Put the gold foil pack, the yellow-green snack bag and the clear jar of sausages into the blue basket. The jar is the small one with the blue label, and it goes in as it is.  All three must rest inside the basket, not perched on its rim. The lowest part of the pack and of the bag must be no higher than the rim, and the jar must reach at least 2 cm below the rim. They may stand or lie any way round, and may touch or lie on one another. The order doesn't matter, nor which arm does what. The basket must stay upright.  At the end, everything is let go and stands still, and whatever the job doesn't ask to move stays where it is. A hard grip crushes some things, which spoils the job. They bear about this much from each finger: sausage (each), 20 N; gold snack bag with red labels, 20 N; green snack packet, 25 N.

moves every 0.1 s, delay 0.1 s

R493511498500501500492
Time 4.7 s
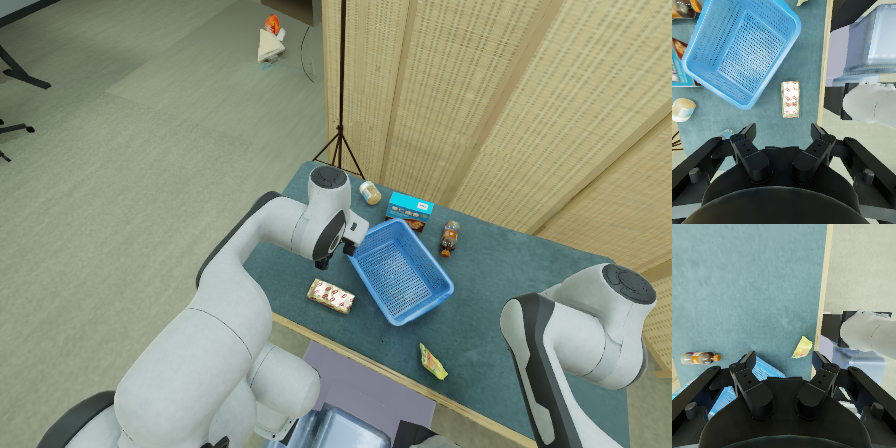C558 R608690282501600500460500409085e557605175 L494690335500600500458500409085e444605228

R487521496500503500492
R475539492501508500495
R469548490501513500500
R466554488501515500500
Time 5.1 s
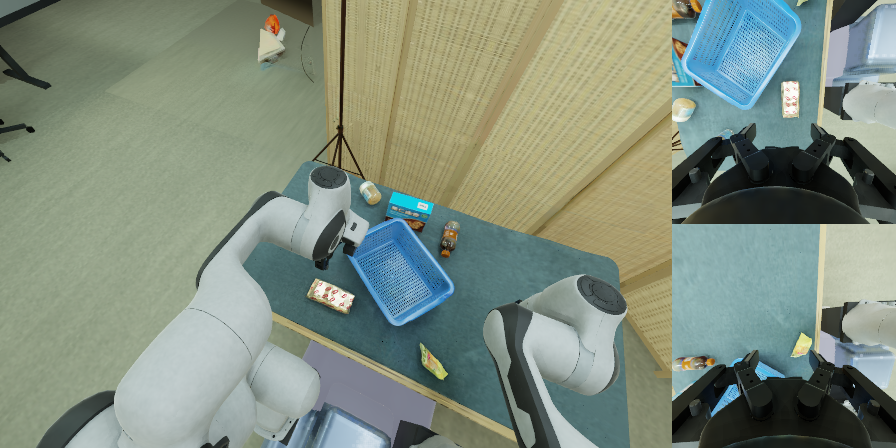C558 R599704279500600499449499414077e556606174 L494690335500600500458500409085e444605228

R466553490501515499500
R467552491501515499500
R466553490501515500500
R470548492501513500500
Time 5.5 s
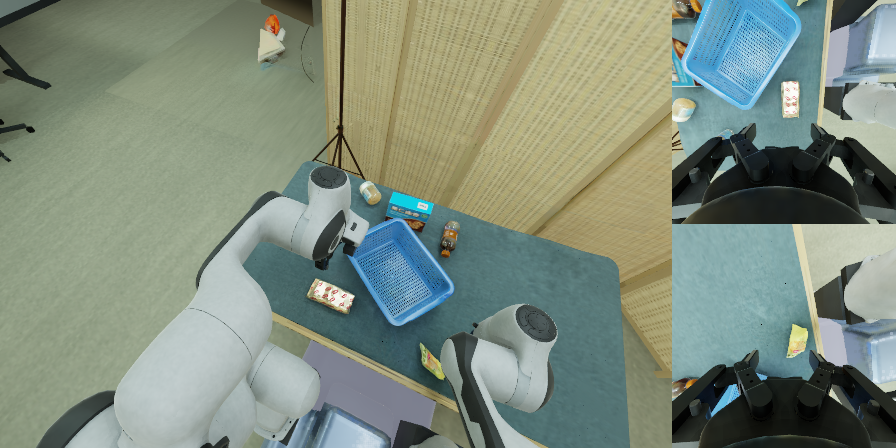C558 R586723274500600500433500426077e552607174 L494690335500600500458500409085e444605228

R476541493501510500500
R481535493501508499500e365577523
R478543489500507499500e388576521
R486540492500505499500e421559521
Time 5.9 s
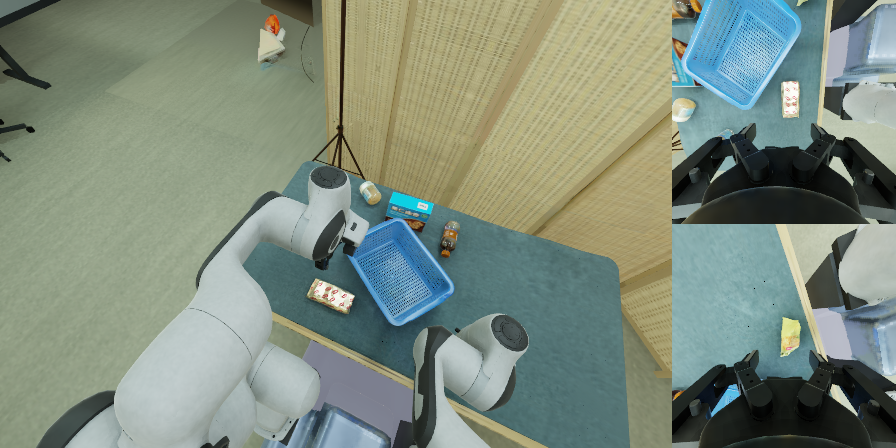C558 R578732273500600501426500433077e526617180 L494690335500600500458500409085e444605228

R494529495500503500500e450540517
R499515498e479518511
R498502502
R497499501
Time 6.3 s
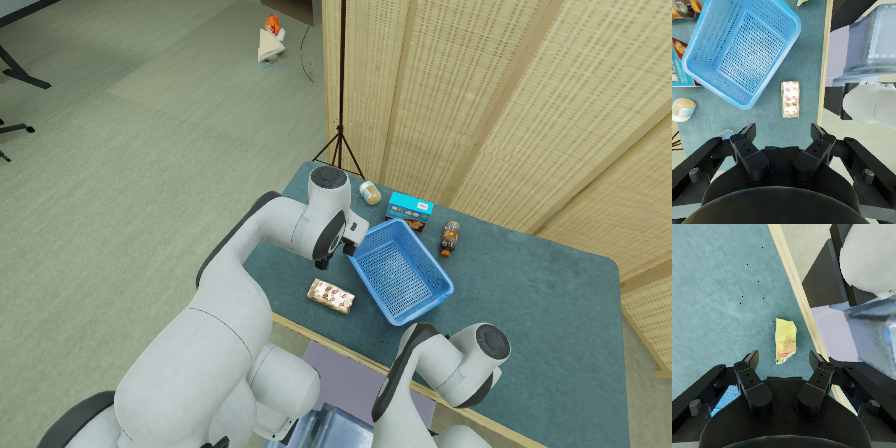C558 R577739272500600501424501435077e511629184 L494690335500600500458500409085e444605228

hold
Re503496500
Re503496500
Re503496500
R499515500
R498530500
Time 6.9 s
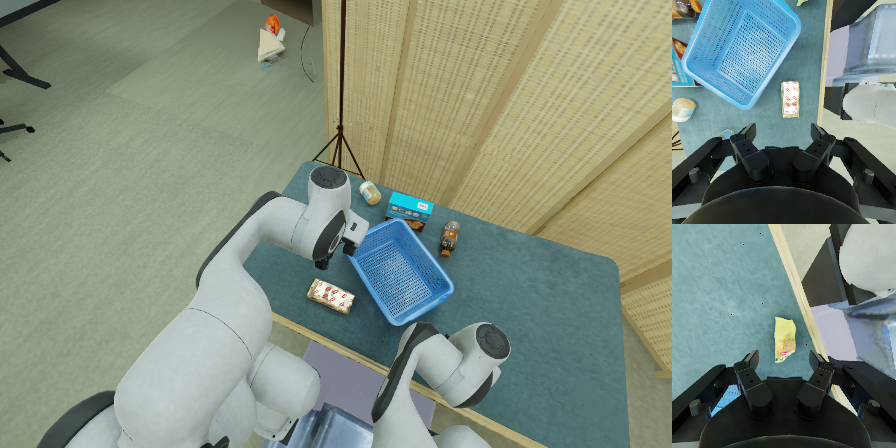C558 R576741271500600501424500435077e512627188 L494690335500600500458500409085e444605228

R500540500
R501539502
R501533503
R500528503
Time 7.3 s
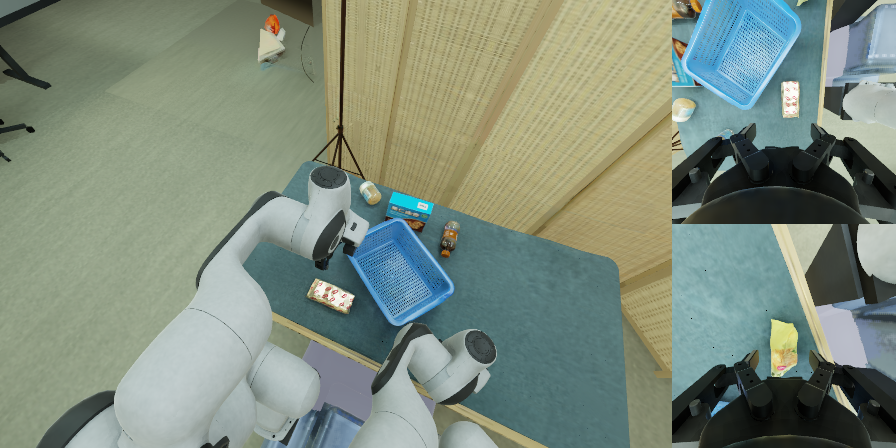C558 R576756271500600500424500435077e513622202 L494690335500600500458500409085e444605228

R500518502
R499512501
R499505501500500500462
R499502501500500500462
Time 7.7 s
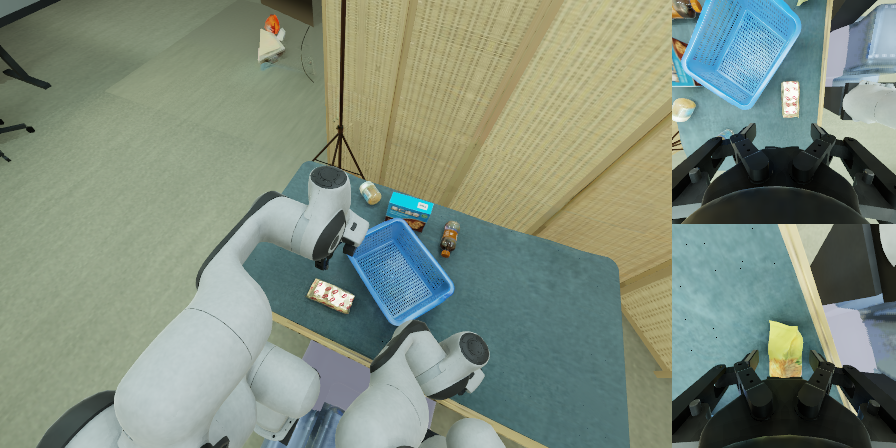C558 R576762271500600500424500435075e513622211 L494690335500600500458500409085e444605228

R500501502500500500465
R500500502500500500475
R500500501500500500485
R500500501500500500494
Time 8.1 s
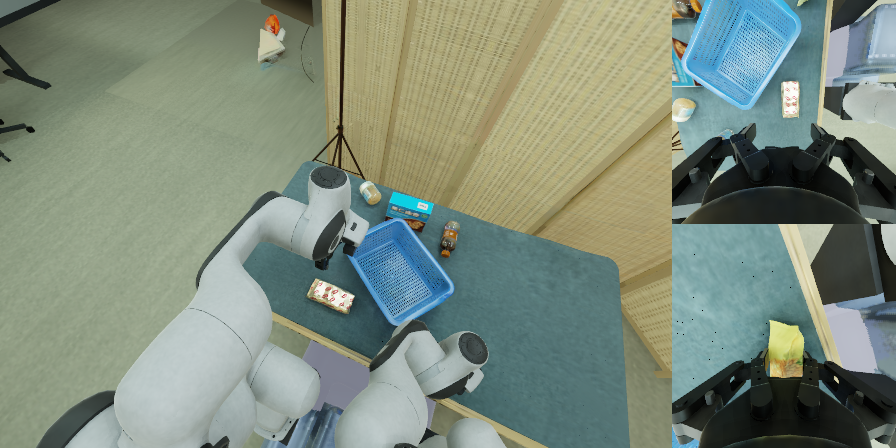C558 R576762271500600500424500435041e513622212 L494690335500600500458500409085e444605228

hold
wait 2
R499487501
R499473501
R497451503
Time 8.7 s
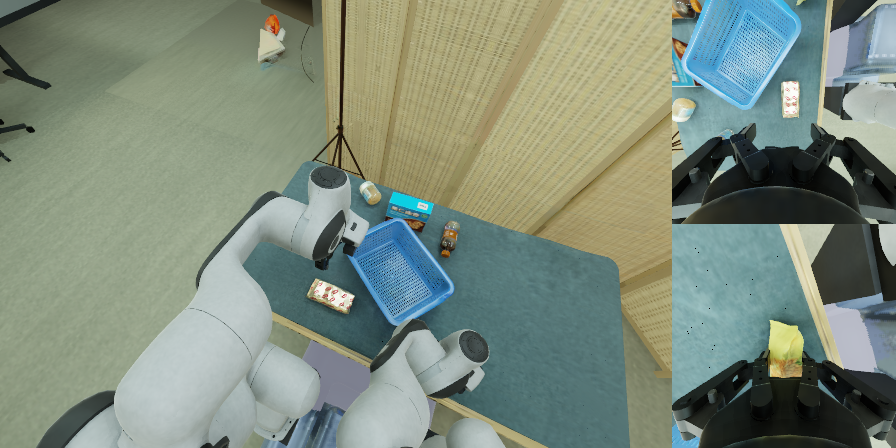C558 R576757272500600500424500435038e513623205 L494690335500600500458500409085e444605228

R496440504
R493440514500502500500
R491448519500504500500
R491465528499504500500
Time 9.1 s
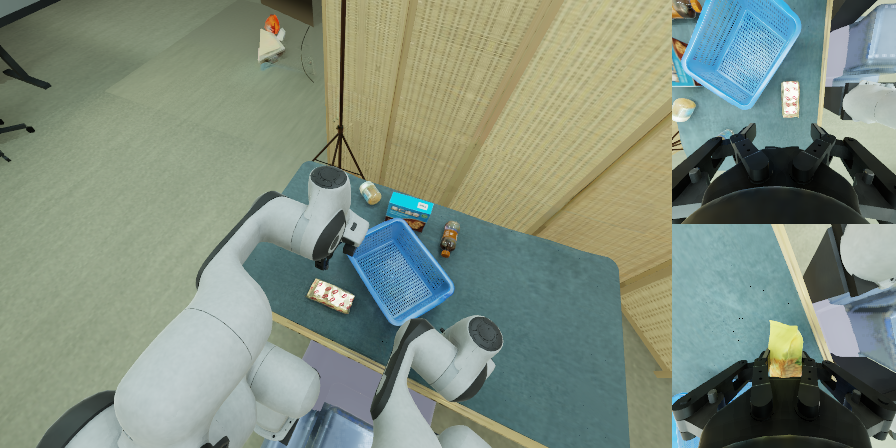C558 R573737276501600501423501436038e513626186 L494690335500600500458500409085e444605228

R489473534499503501500
R488487529
R491495521
R496501508
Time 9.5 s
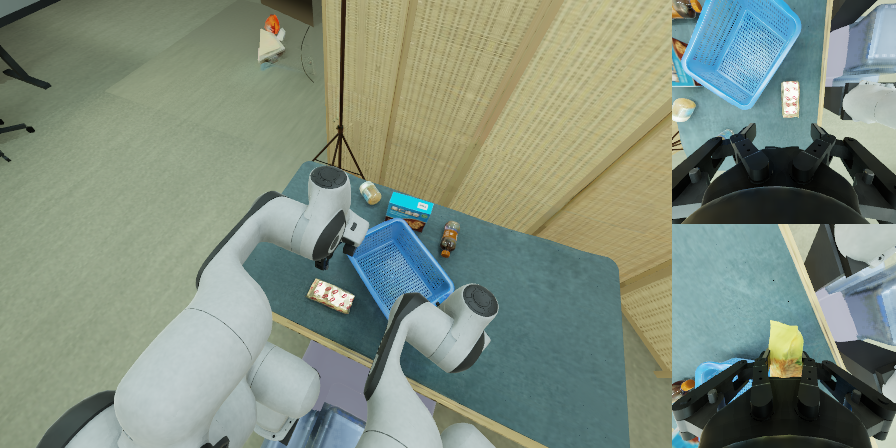C558 R569727289500600499421500439038e511626191 L494690335500600500458500409085e444605228

R499500502
hold
hold
hold
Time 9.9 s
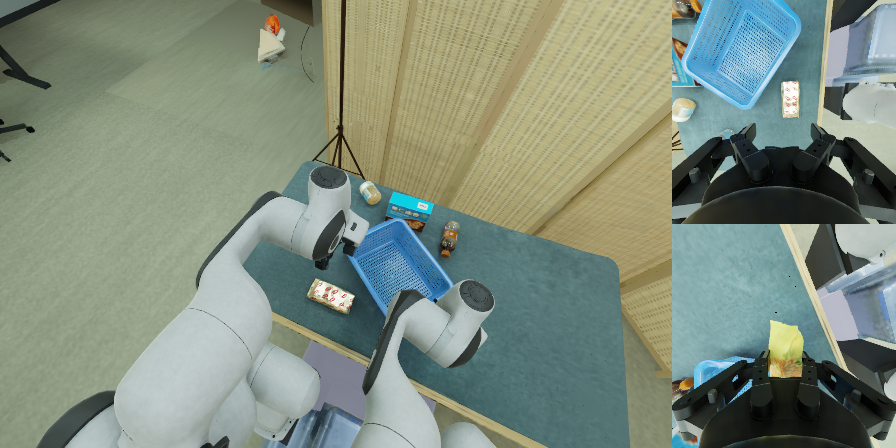C558 R569728289500600499420500439038e512625193 L494690335500600500458500409085e444605228

hold
hold
hold
hold
hold
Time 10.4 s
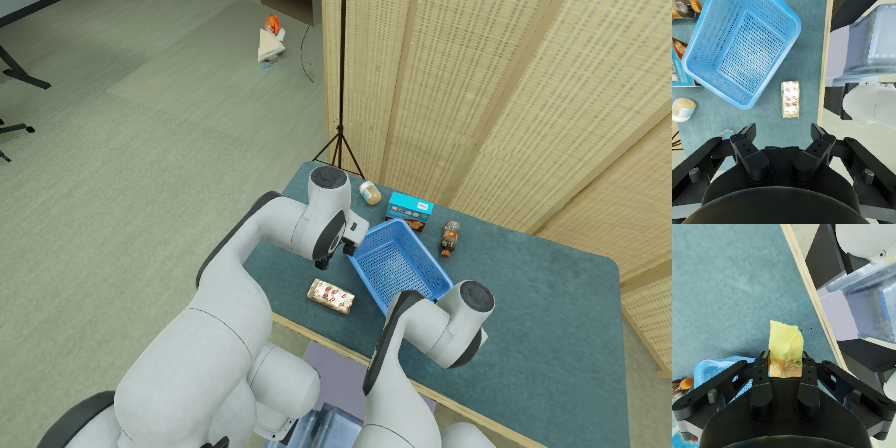C558 R569727289500600500421500439038e512625194 L494690335500600500458500409085e444605228

hold
R495499513501502500500
R490497525
R482495546500504500500
R479494558499507500500
R477497565499507500500
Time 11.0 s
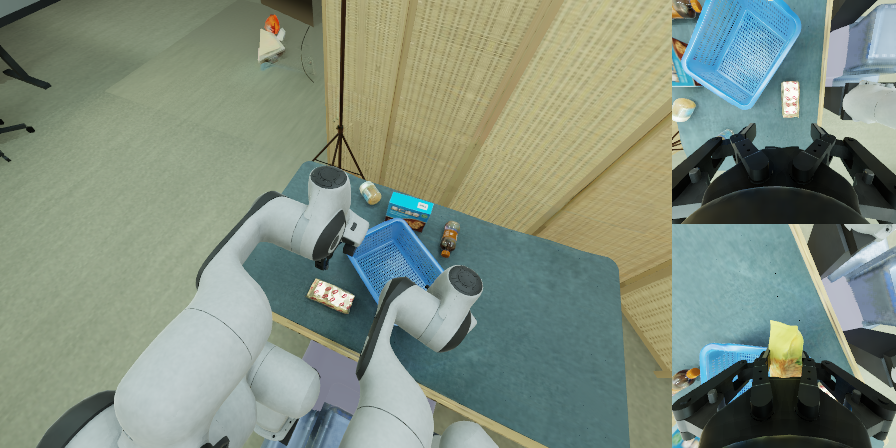C558 R562725305501600501417501445038e512624203 L494690335500600500458500409085e444605228

R476501563500506501500
R480517552500505500500
R483529545500504500500
R490547528e500513542
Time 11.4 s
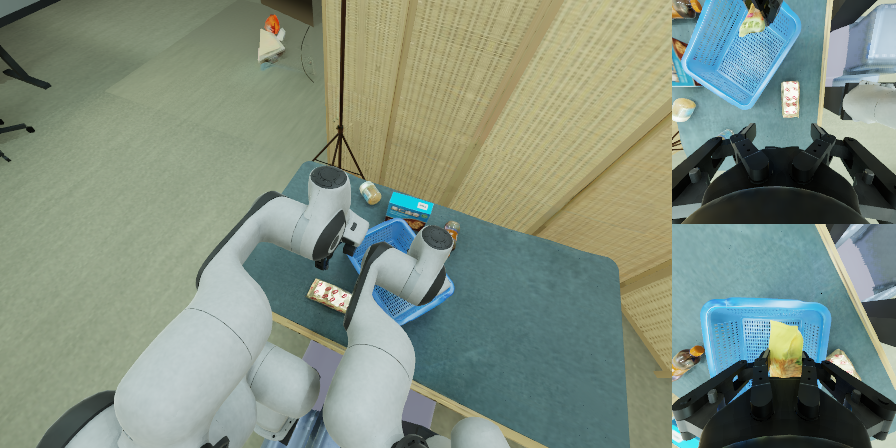C558 R553730327501600501413501451038e512626222 L494690335500600500458500409085e444605228

R495554518e498517536
R499552507
R499545505
R498533504
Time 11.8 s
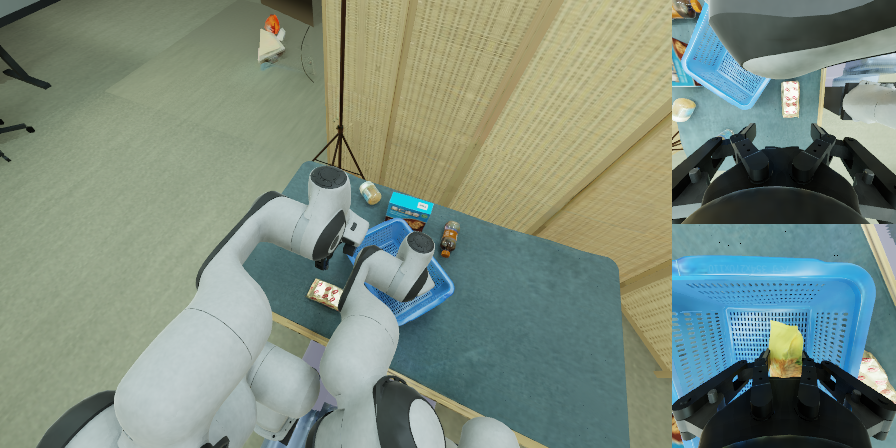C558 R552751331501600501413501451038e510632234 L494690335500600500458500409085e444605228

R498527503
R499518503
R499512503
R499505503500501501518
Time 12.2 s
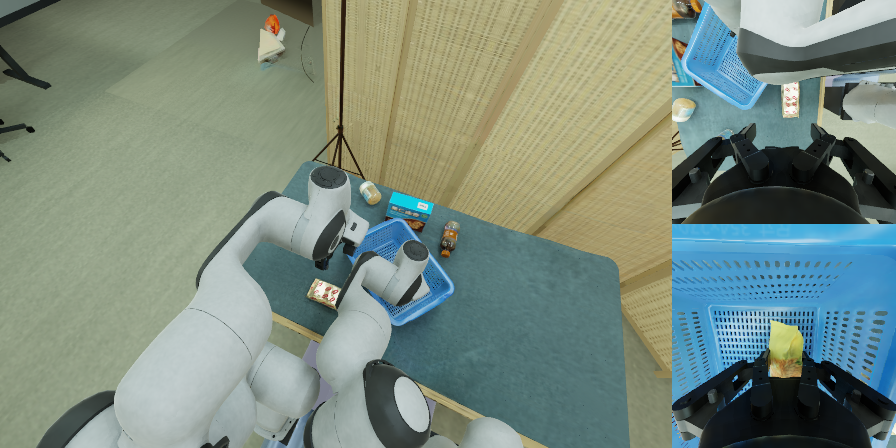C558 R552759331501600501413501451038e509637238 L494690335500600500458500409085e444605228

R499502502500501501518
R499501502500500501514
R498501501500500500505
R498501501
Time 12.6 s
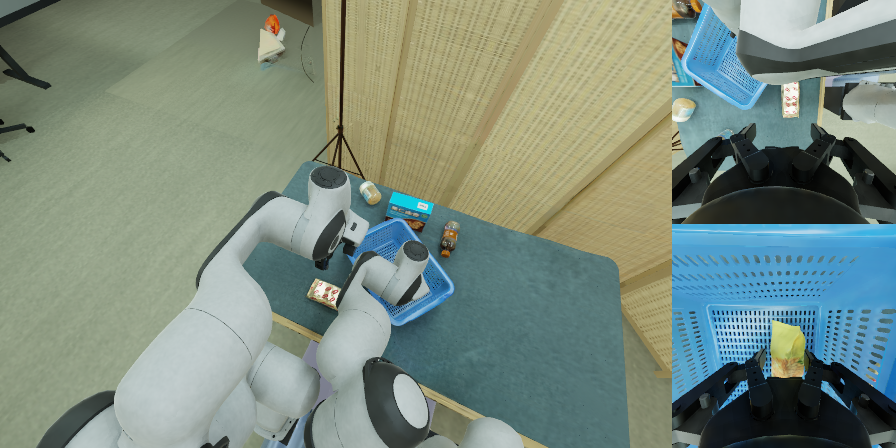C558 R552760331501600501412501452056e509637239 L494690335500600500458500409085e444605228

hold
hold
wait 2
R501486500
R502471499
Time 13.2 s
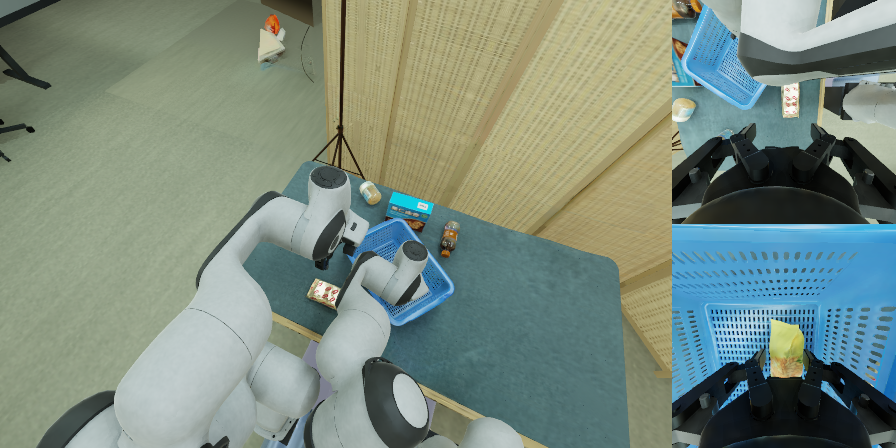C558 R552759332501600501412501452056e509636238 L494690335500600500458500409085e444605228

R505447494
R509436489
R520435482
R526440477
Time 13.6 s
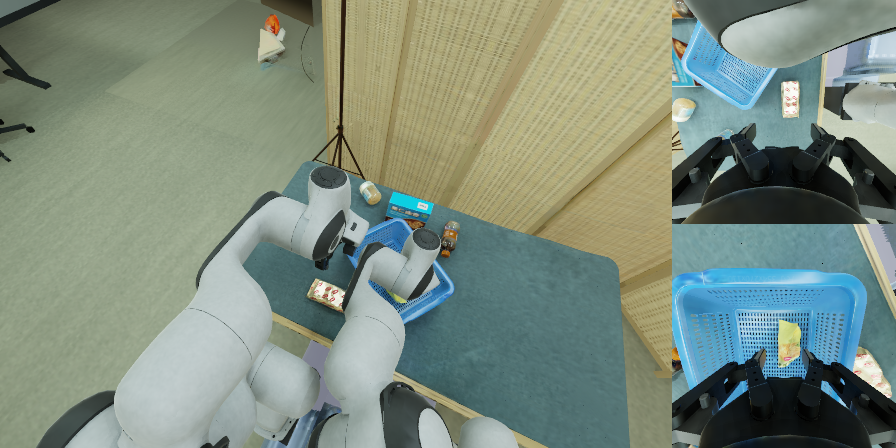C558 R557735330501600502412502452056e513626228 L494690335500600500458500409085e444605228

R537450471 L500514498
R541456468 L499529496
R548467464 L499553493
R550473462 L499564492500499500500
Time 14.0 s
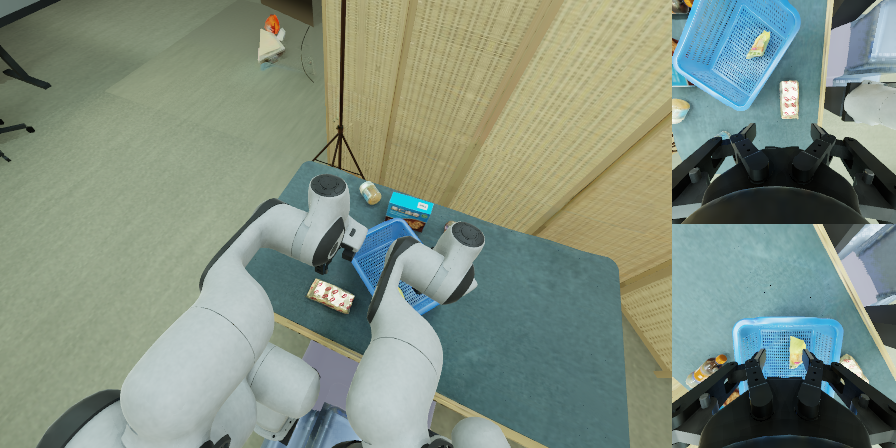C558 R574716318501600501412501452056e517619219 L493701334500600500458500409085e445604230

R553482460 L500570492
R554486460 L500568493501498500500
R549493464 L500561493
R545496468e513489501 L500556493
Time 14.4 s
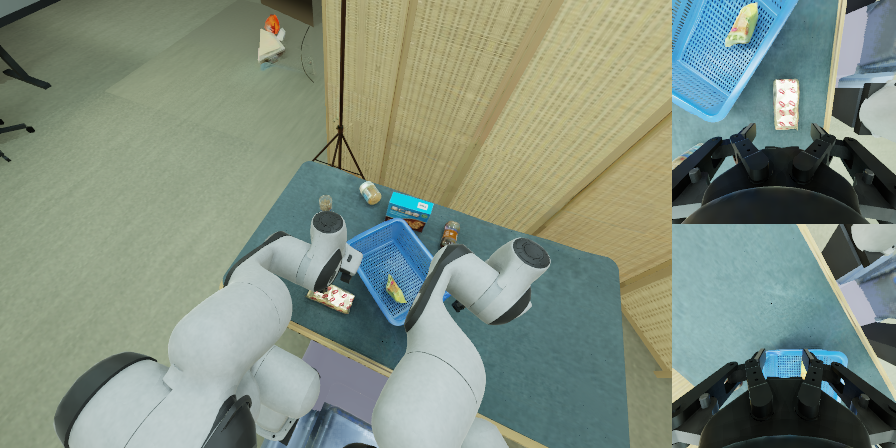C558 R595710305501600502412502452056e519617215 L493726330500600500460499408085e450600240

R531499477e513490501 L501539496
R520501485 L501526498500499500500
R507501493 L502509500
R501501497 L501502500
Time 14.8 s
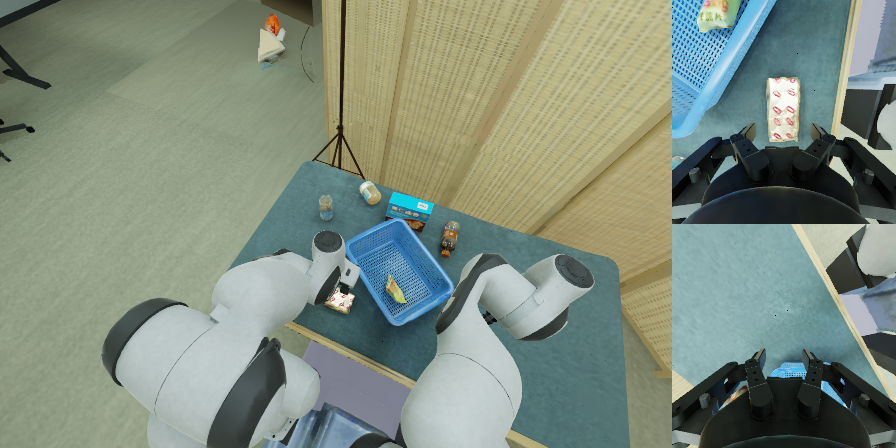C558 R607709296501600501412501452056e523614216 L492741328500600500461500408085e456597254

hold
hold
R500501498
R500501498
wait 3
L500514499
L501529499
L501541500
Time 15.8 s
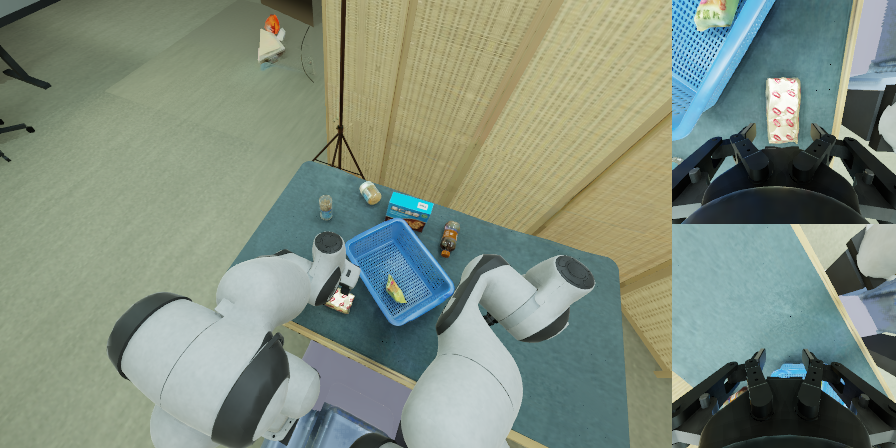C558 R607709296501600501412501452056e523614216 L493746328499600499461499408085e460598261

L501540502
L500530503
L500525502
L500517501
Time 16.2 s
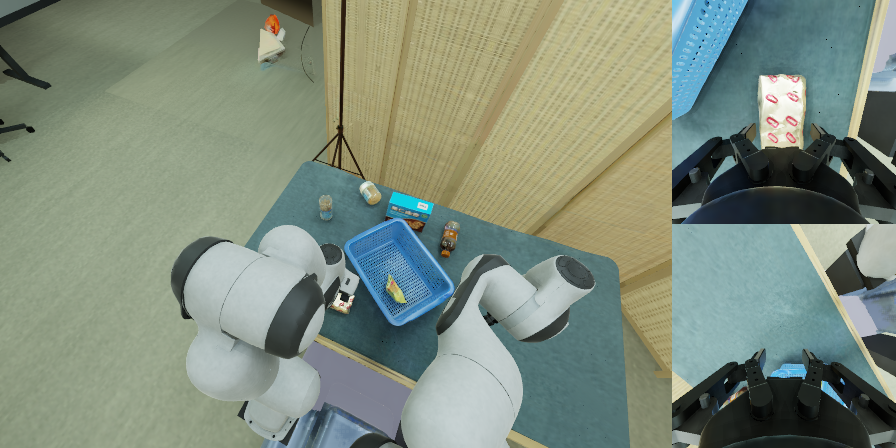C558 R607709296501600501412501452056e523614216 L493760328500600499461499408085e468600279

L500512501
L500505501500500500476
L501502501500500500476
L501501501500500500479
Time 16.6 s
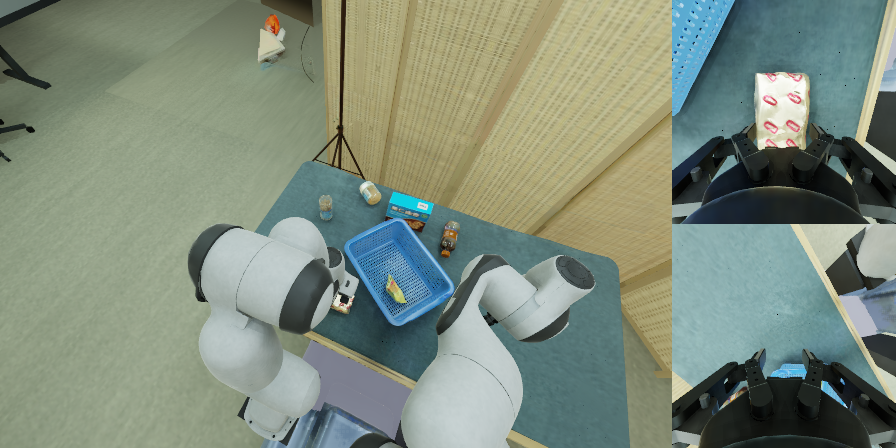C558 R607709296501600501412501452056e523614216 L493763328500600500461499408073e470602284

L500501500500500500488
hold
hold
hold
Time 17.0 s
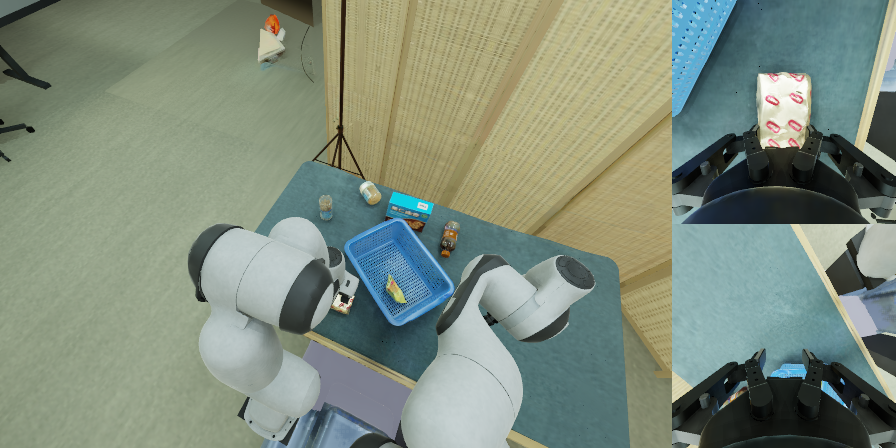C558 R607709296501600501412501452056e523614216 L493763328500600500461500408061e469601281

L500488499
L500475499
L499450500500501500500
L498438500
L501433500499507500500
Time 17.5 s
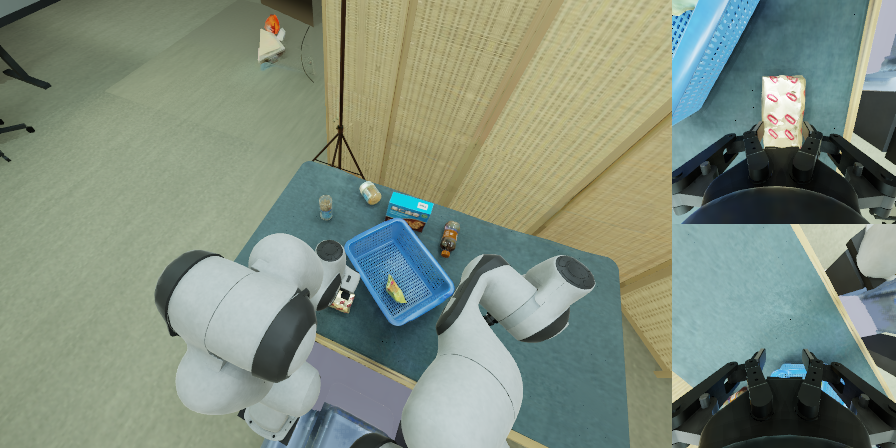C558 R607709296501600501412501452056e523614216 L493749329500600500461500408060e463598267

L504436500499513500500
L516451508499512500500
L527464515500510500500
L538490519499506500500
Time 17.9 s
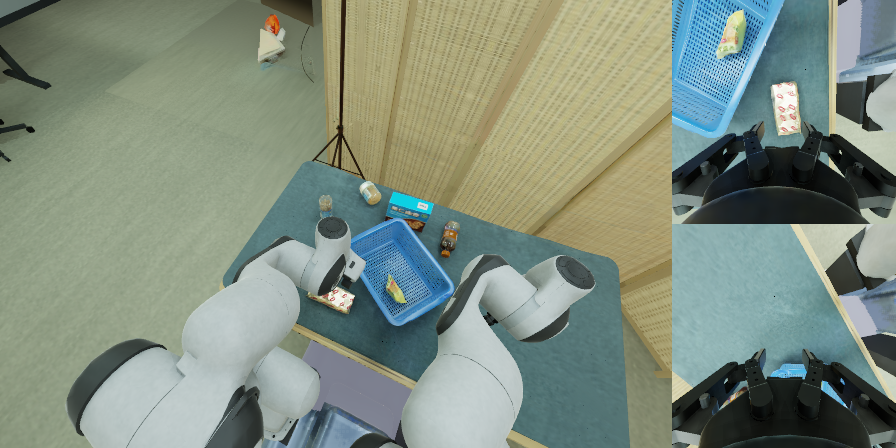C558 R607709296501600501412501452056e523614216 L499724331500600500445500416060e453599245

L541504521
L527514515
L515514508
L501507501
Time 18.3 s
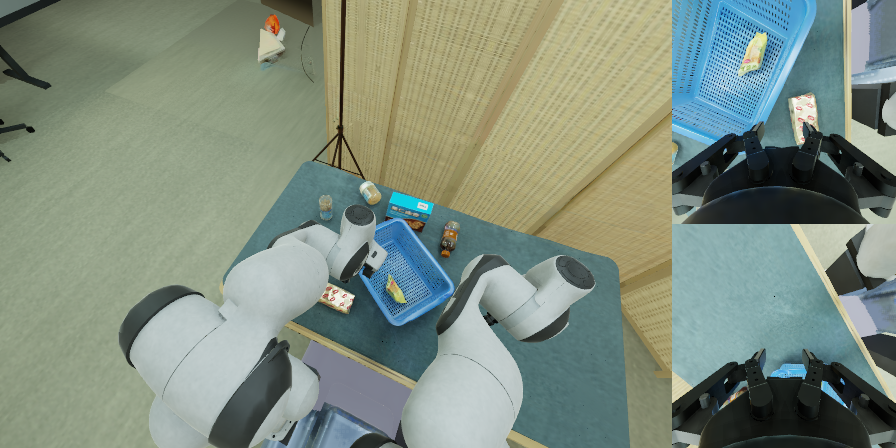C558 R607709296501600501412501452056e523614216 L511727337500600498444499417060e459597256

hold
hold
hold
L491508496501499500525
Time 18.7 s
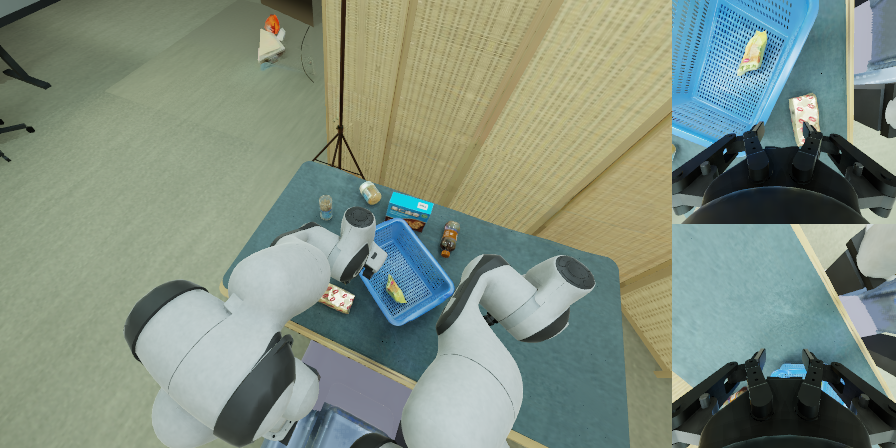C558 R607709296501600501412501452056e523614216 L511729337500600499444499417060e460597257

L481518492501497500525
L466533485501492500522
L460538483501489500513
L465540485501491500500
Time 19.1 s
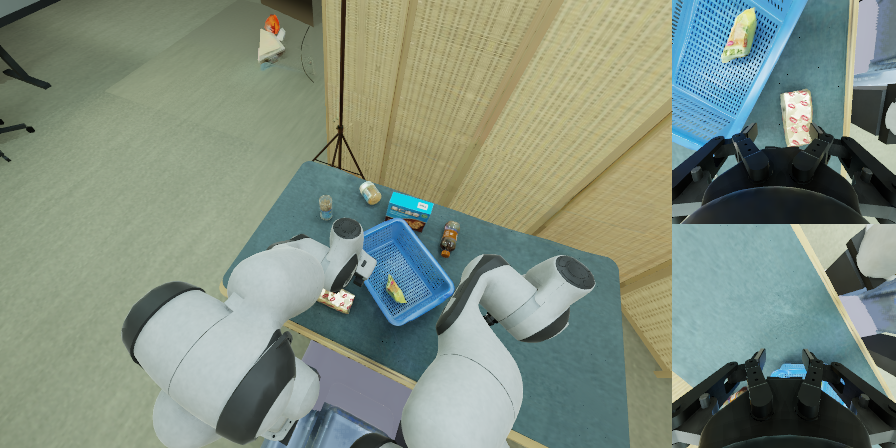C558 R607709296501600501412501452056e523614216 L499740331500600499453499411085e460597260

L474539490501492500500
L488537497501495500500
L496536500
L501529502
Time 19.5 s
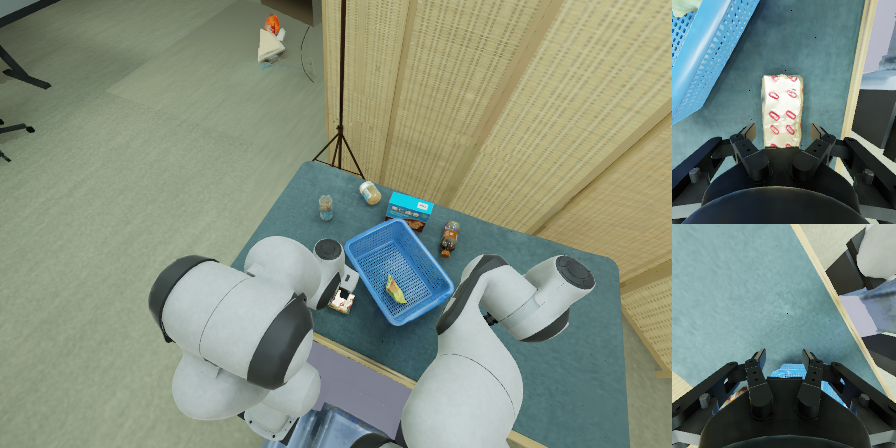C558 R607709296501600501412501452056e523614216 L492754328500600500460500408085e464598270

L501523502
L500514502
L499510501
L500504501500500500476
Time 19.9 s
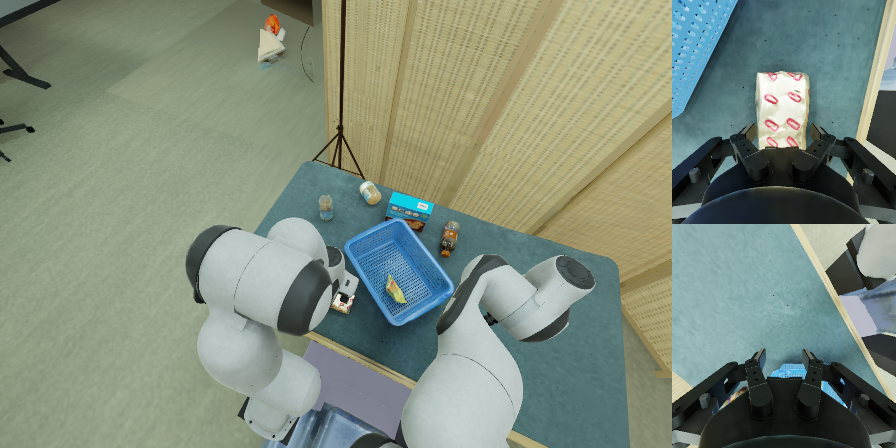C558 R607709296501600501412501452056e523614216 L493763328500600500460500408085e470602284

L501501501500500500476
L501500501500500500479
L500500500500500500488
hold
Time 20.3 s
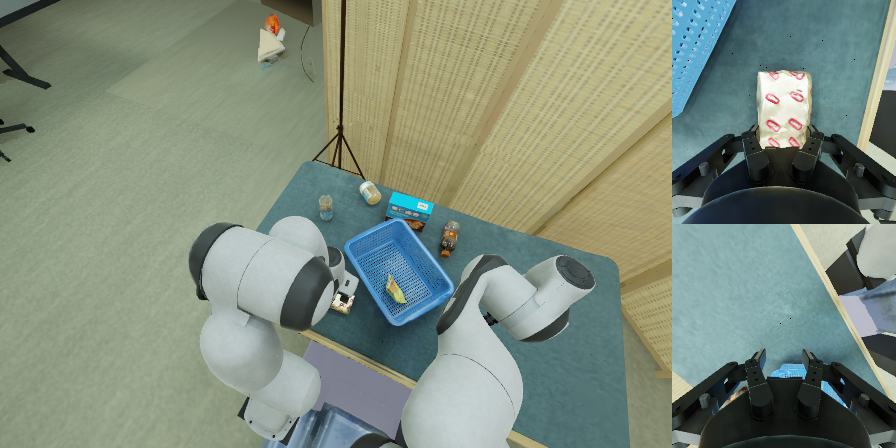C558 R607709296501600501412501452056e523614216 L493763329500600500460500408061e470602285

hold
hold
L499488500
L499474500
L499451500
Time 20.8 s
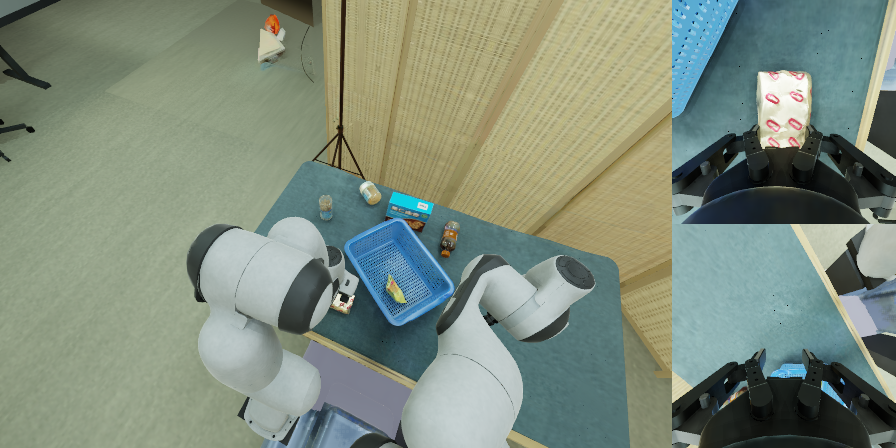C558 R607709296501600501412501452056e523614216 L493760329500600500460500408061e468601280

L500439499500501500500
L502434499499507501500
L504435501499512501500
L517451508499512500500
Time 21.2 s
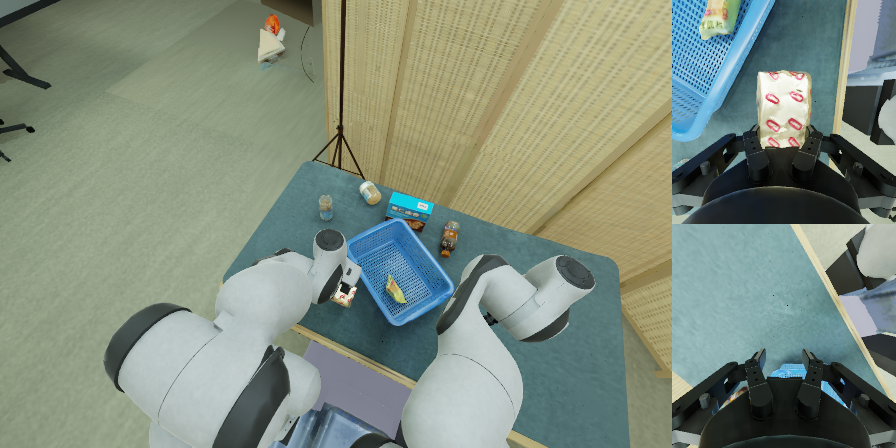C558 R607709296501600501412501452056e523614216 L494736329499600500454500411061e457598251

L528465514499511500500
L539491518499506500500
L541503522
L528514515
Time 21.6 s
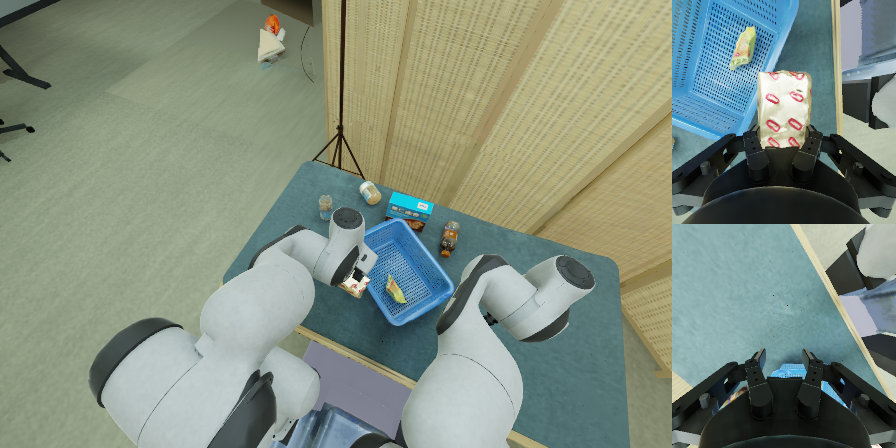C558 R607709296501600501412501452056e523614216 L508725336499600499444499417061e456598249

L514515508
L501507502
L500501502
hold
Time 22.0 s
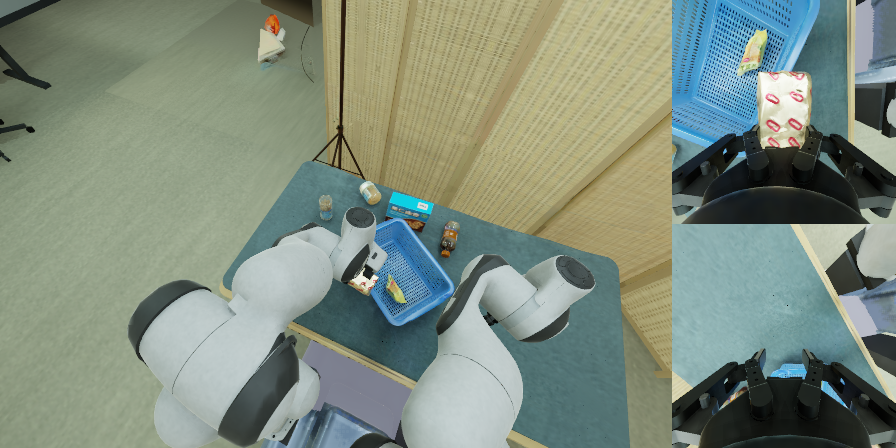C558 R607709296501600501412501452056e523614216 L511729338500600499444499417061e461597258

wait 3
L513499507500504501500
L527500514500506501500
L549501524500513500500
L559502530500519500500
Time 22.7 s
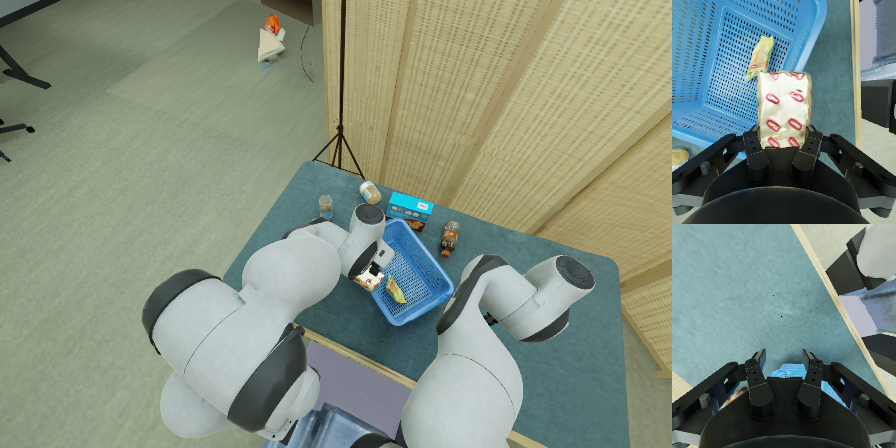C558 R607709296501600501412501452056e523614216 L519728342499600500437499422061e464598263

L563501532499521500500
L561501532499520501500
L552507528499516500500
L545514524500512500500
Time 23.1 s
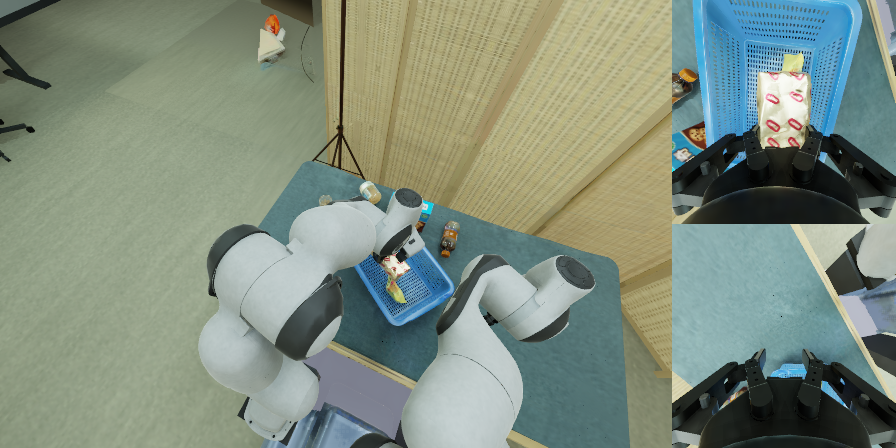C558 R607709296501600501412501452056e523614216 L544729354499600500417499444061e476602282

L524534513500506500500
L511547507
L500553501
L501548502
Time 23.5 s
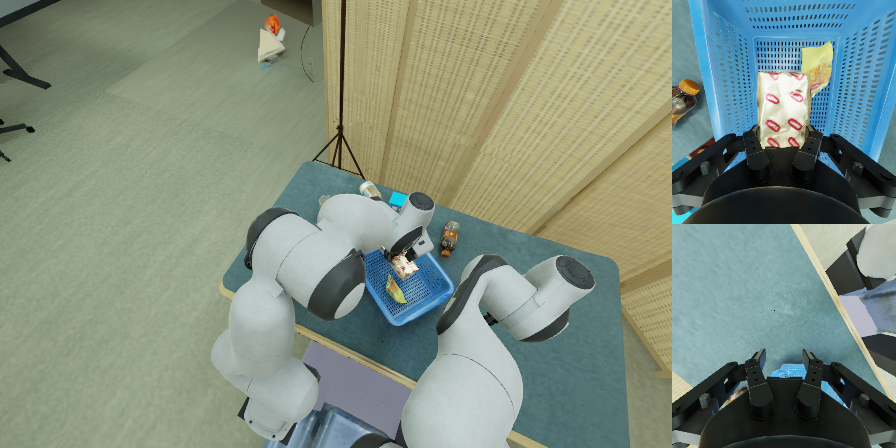C558 R607709296501600501412501452056e523614216 L553744359499600500413499451061e485610295

L501536501
L501530502
L501519502
L501513501
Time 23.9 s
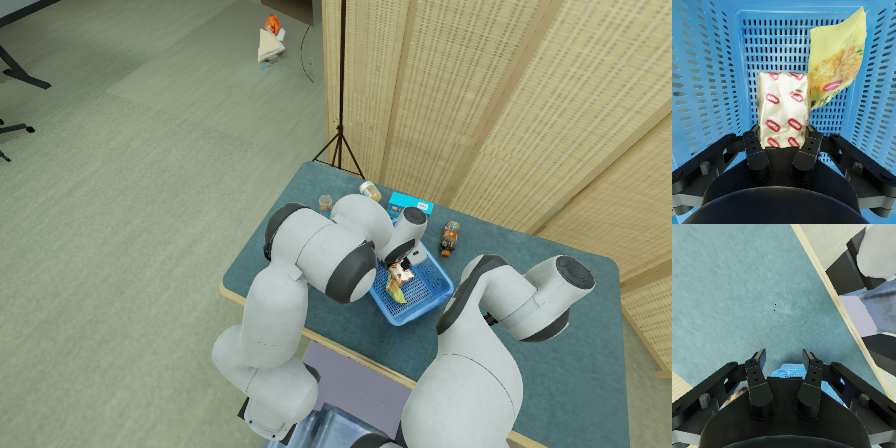C558 R607709296501600501412501452056e523614216 L553760359499600500413499451061e490617303

L501505501500500500517
L501502501500500500517
L500501501500501500514
L500501500500501500505
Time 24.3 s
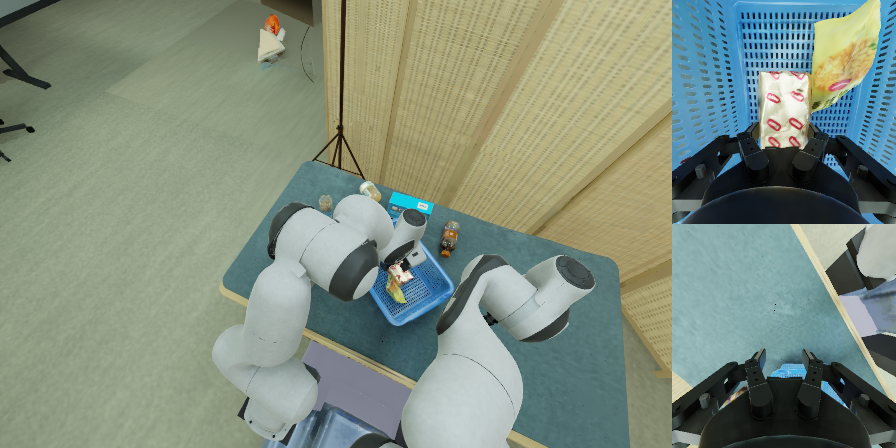C558 R607709296501600501412501452056e523614216 L554761360499600500413500451078e491618304

hold
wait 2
L499486501
L498472502
L488451509
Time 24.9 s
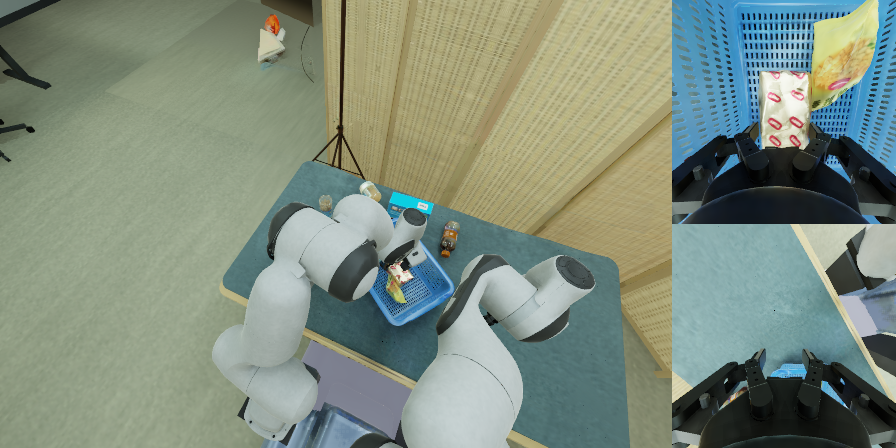C558 R607709296501600501412501452056e523614216 L554756361500600501413500451077e488616301

L479443515
L466449527
L460459532
L456473537499500500508
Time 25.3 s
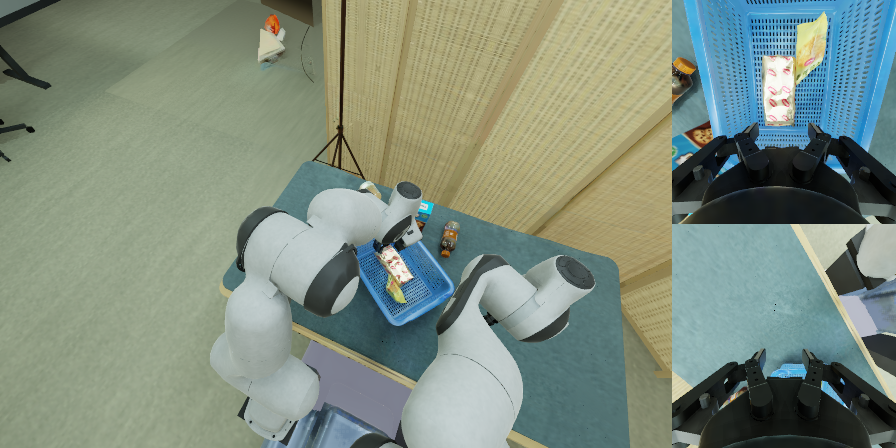C558 R607709296501600501412501452056e523614216 L544737369499600501413500451077e480608295

L454478540499500500508
L453484541499500500506
L453487542
L453492543
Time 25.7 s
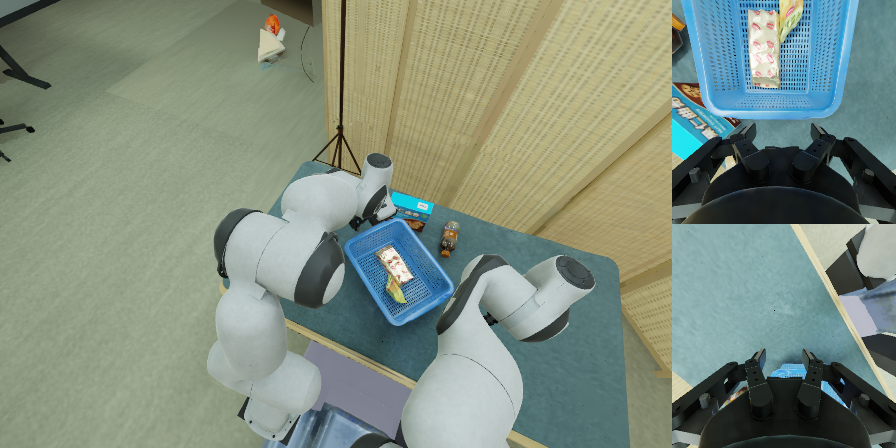C558 R607709296501600501412501452056e523614216 L520728389499600501413499450085e473608297

L453496544
L452499544
L453499544
L458499540
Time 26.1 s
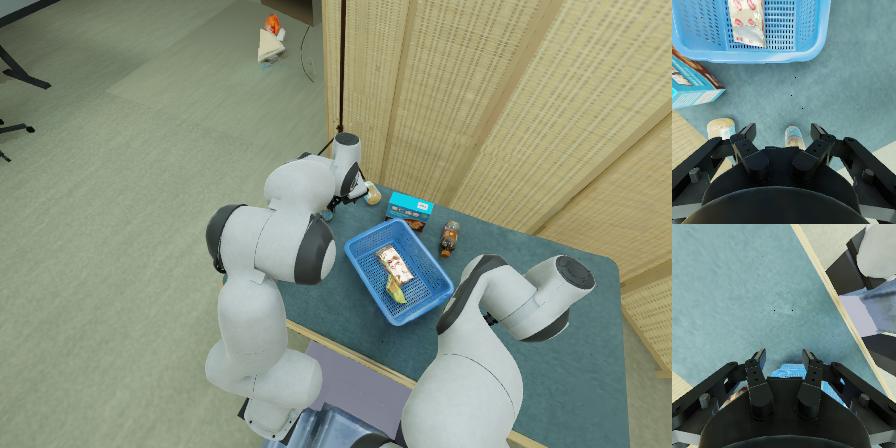C558 R607709296501600501412501452056e523614216 L499727408499600500413499450085e469611304

L463499537
L475499525
L484499516
L495499505
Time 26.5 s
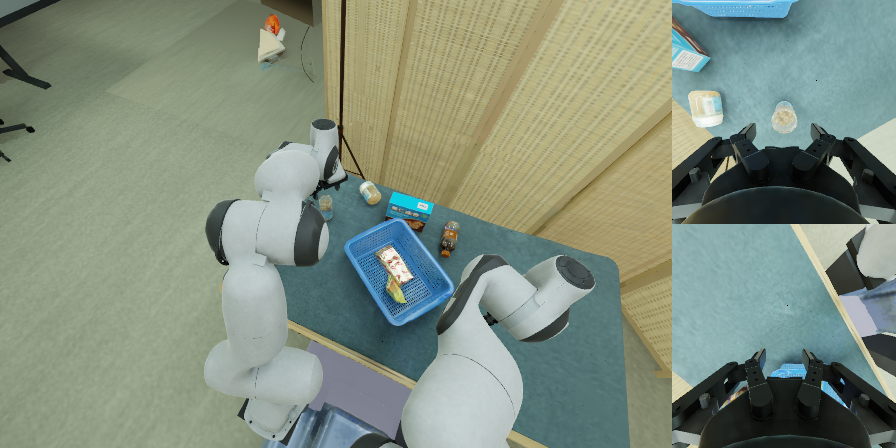C558 R607709296501600501412501452056e523614216 L486727419499600500413499451085e466616311

hold
hold
hold
hold
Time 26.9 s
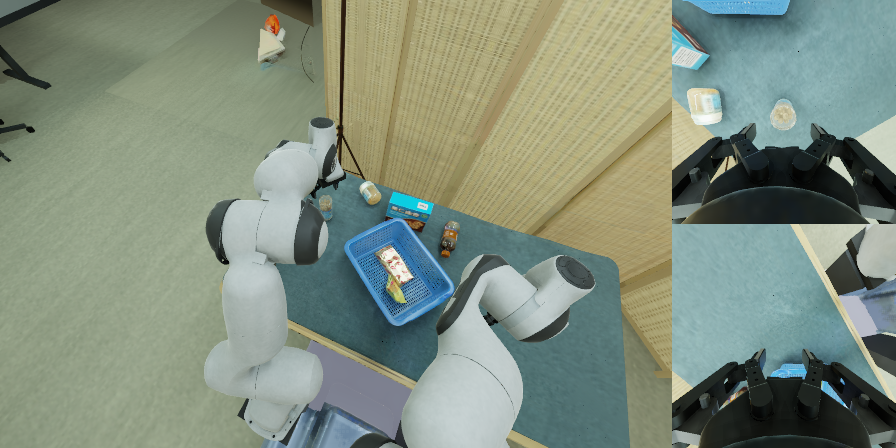C558 R607709296501600501412501452056e523614216 L486727420499600500413499451085e466617312

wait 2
L501515500
L500530500
L500542501
L500540501
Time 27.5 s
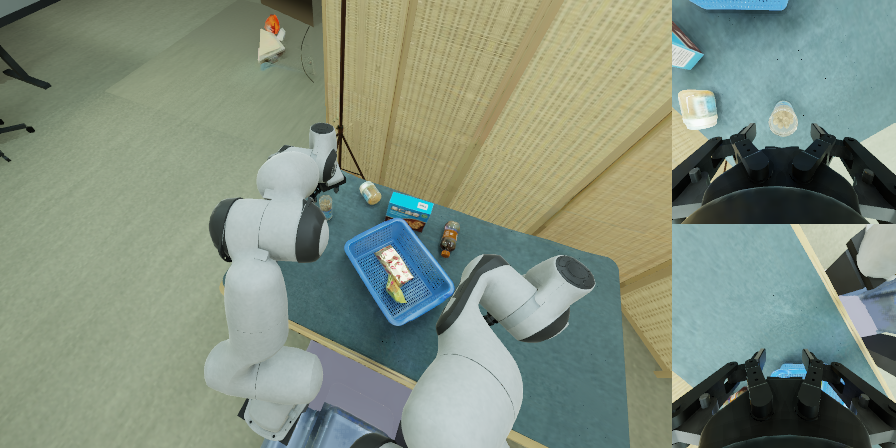C558 R607709296501600501412501452056e523614216 L486735419500600499413499451085e467619314

L500529501
L499524501
L499516501
L499511501
